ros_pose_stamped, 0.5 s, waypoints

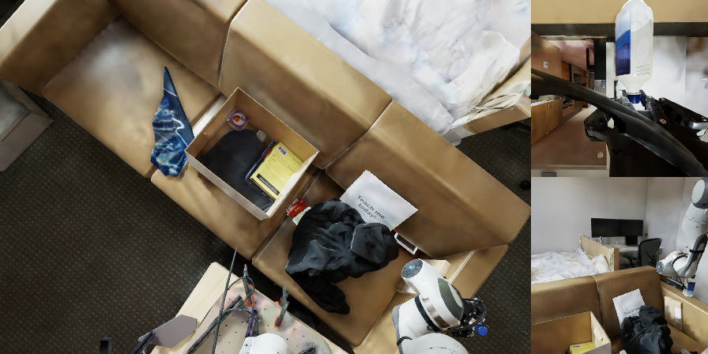R 453 -474 425, -9 -94 -32, 100 -10 1, 30. Camera 411 292 1505, 6 4 -100, 55 -83 0
pose: {position: {x: 0.4534, y: -0.4736, z: 0.4253}, orientation: {x: 0.604, y: 0.543, z: -0.429, w: 0.396}}
gripper: {position: 0.0298}

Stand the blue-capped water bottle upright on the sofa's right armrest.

pose: {position: {x: 0.4566, y: -0.4789, z: 0.4051}, orientation: {x: 0.604, y: 0.541, z: -0.430, w: 0.397}}
gripper: {position: 0.0000}
